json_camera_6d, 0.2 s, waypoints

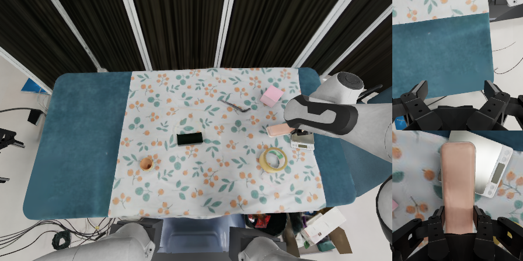R 413 -18 823, -1 36 93, 20 91 -35, 41. L -504 87 525, -2 36 93, -13 92 -36, 85. Camera 836, 2 -36 -93
{"right": {"position": [0.413, -0.018, 0.823], "rotation": [0.980, -0.181, 0.085, 0.200, 0.915, -0.352], "gripper": 0.041}, "left": {"position": [-0.504, 0.087, 0.525], "rotation": [0.991, 0.131, -0.026, -0.131, 0.924, -0.360], "gripper": 0.085}}

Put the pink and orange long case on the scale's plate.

{"right": {"position": [0.469, -0.013, 0.827], "rotation": [0.979, -0.182, 0.089, 0.202, 0.914, -0.352], "gripper": 0.001}, "left": {"position": [-0.504, 0.087, 0.525], "rotation": [0.991, 0.131, -0.026, -0.132, 0.924, -0.360], "gripper": 0.085}}
